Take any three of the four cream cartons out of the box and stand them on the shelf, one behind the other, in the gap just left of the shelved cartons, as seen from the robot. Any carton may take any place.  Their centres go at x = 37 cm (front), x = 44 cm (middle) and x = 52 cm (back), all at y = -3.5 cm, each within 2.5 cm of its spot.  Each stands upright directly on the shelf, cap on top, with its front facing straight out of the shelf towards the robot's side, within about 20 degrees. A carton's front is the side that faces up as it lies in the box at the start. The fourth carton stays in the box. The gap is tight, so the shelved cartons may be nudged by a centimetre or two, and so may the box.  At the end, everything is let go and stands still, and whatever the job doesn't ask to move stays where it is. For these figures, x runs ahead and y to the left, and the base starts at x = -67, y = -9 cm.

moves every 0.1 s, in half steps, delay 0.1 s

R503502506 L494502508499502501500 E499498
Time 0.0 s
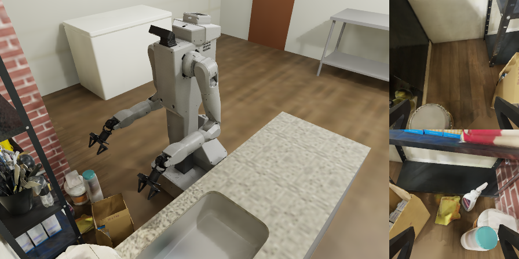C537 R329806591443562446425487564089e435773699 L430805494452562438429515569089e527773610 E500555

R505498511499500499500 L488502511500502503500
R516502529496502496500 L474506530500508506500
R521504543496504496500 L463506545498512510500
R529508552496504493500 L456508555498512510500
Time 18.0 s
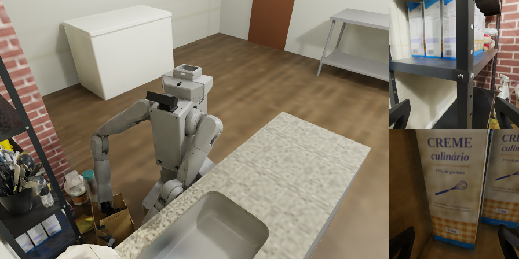C537 R367926536523596519413529461089e346789593 L363852448406479527528501596089e468793496 E500555

R511518499503500497500
R509518500
R511518499501500497500
R508514498
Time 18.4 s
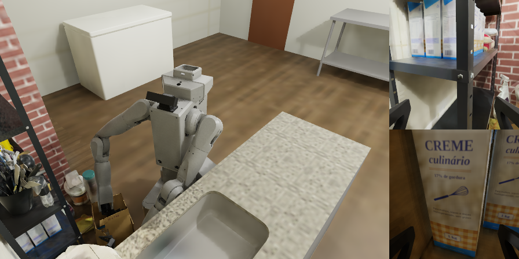C537 R368929536525595520413531461089e347791592 L363852448406479527528501596089e468793496 E500555

R505510502
R503506503
R503504503
R501504502
R501504502
R503504501
R503504501
hold
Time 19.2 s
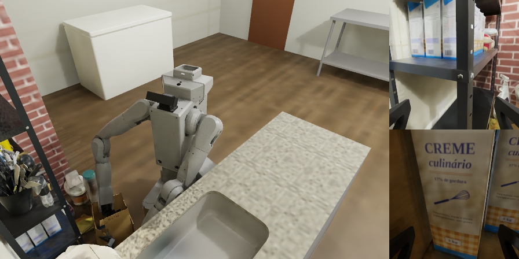C537 R368930536525595520413531461089e348792591 L363852448406479527528501596089e468793496 E500555

hold
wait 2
R503508501501500497500
R506512504
R513522505
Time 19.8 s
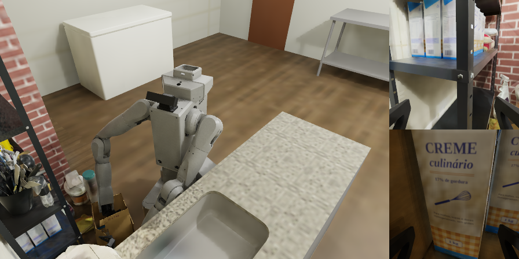C537 R369931536526594520413532462089e349793590 L363852448406479527528501596089e468793496 E500555

R518528505501502497500
R518532505
R512530503
R507526501
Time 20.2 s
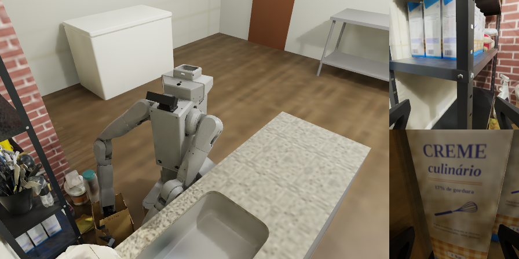C537 R371935537527594520414533462089e352796589 L363852448406479527528501596089e468793496 E500555

R504524500
R503524501
R503524501
R503518501
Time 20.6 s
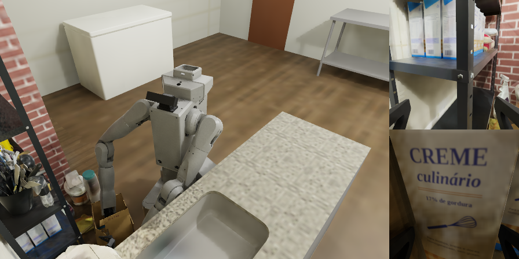C537 R371940537528594520413533463089e355799587 L363852448406479527528501596089e468793496 E500555

R504512498
R497504497498500505500
R492500497495498509500e500504515
R482496495492498517500e494500525
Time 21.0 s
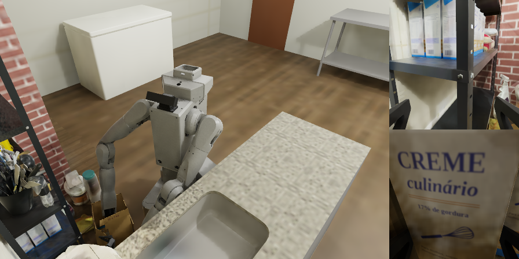C537 R371942536526595519413531462089e356800587 L363852448406479527528501596089e468793496 E500555

R476496496491500524500
R465494496490498527500
R464492493488498527500
R464494494491498524500
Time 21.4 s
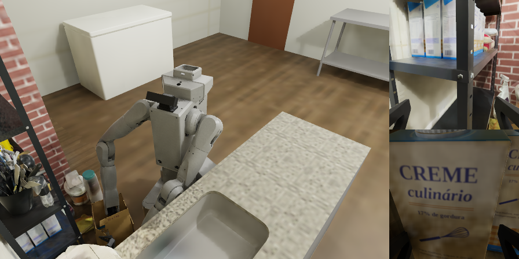C537 R370940534511599512410515459089e355799591 L363852448406479527528501596089e468793496 E500555

R468496497493498519500
R479502503495500513500
R487504506497500508500
R491510509499500507500
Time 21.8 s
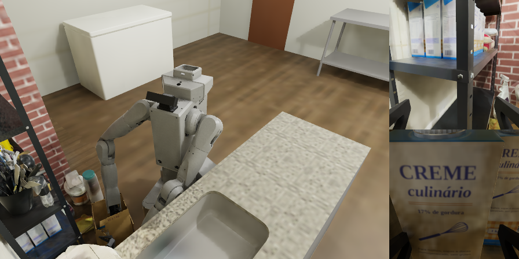C537 R368939533505599509409508458089e355799593 L363852448406479527528501596089e468793496 E500555

R492512506
R492524506
R486532508
R484534508499498507500
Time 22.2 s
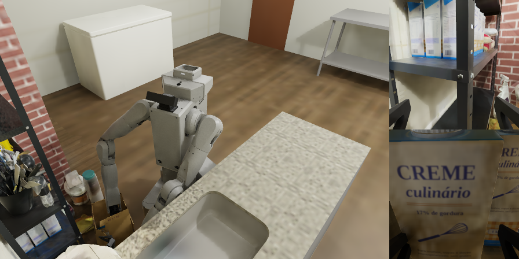C537 R369940533506599510409510460089e355799594 L363852448406479527528501596089e468793496 E500555

R500500500500500500500 B500500500
R500500500
R495502503
R496506502
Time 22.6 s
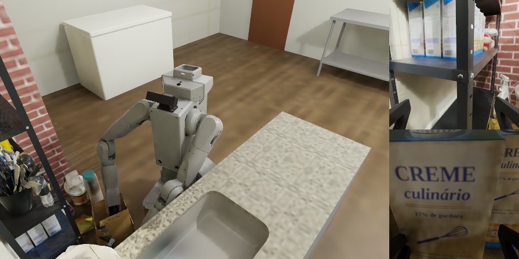C537 R369940533507599510409511460089e356800593 L363852448406479527528501596089e468793496 E500555

R496504502
R497506503
R501508506
R502514510502498504500
R506520513
R505526515502496504493
R505528515500496504493
R500530515497496508500
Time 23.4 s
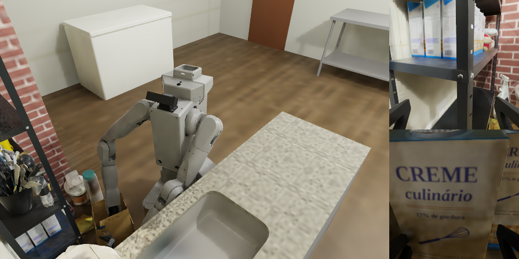C537 R370941534509599512409513461082e356801592 L363852448406479527528501596089e468793496 E500555

R495526518496494511500
R496520520500496509500
R500500500500500500500
R500500500500500500500 B500500500
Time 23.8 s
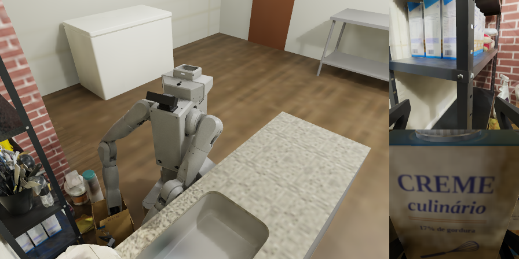C537 R370943533506599509409509460082e358801592 L363852448406479527528501596089e468793496 E500555

R498502505
R499504503
R498502505
R498502505
R498502510
R497504512
R496506515501498502500
R495506518
R495506518
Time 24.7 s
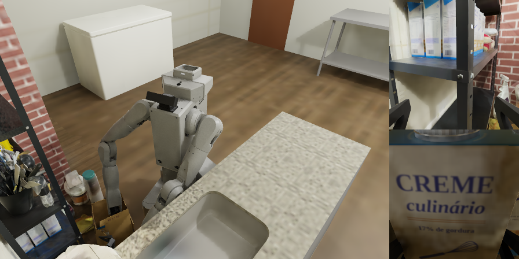C537 R369943533506599508409509459082e357801592 L363852448406479527528501596089e468793496 E500555

R498506519
R498506519
R498506519
R499506518
R499506518
R499506518
R499506518
R499506516
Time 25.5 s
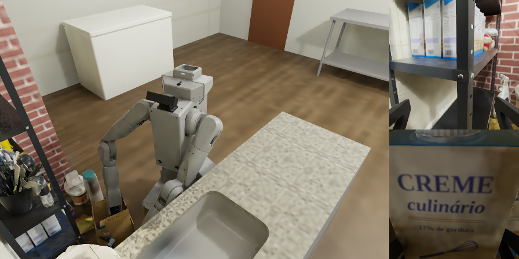C537 R369943533506600508409508459082e357801593 L363852448406479527527501596089e468793496 E500555

R500506513
R499504512
R500504511
R500504509
R498504510
R500504509
R500504509
R500504509
R500504509
R500504509
R500504509
R500504509e488490479
R500504509e477478458
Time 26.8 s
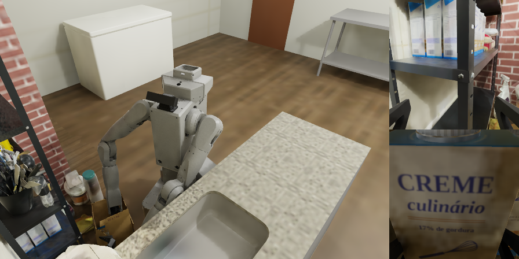C537 R369943533505600507409508458081e356800591 L364852448406479527527501596089e468793496 E500555

R497502503e473472444
hold
hold
R502504504
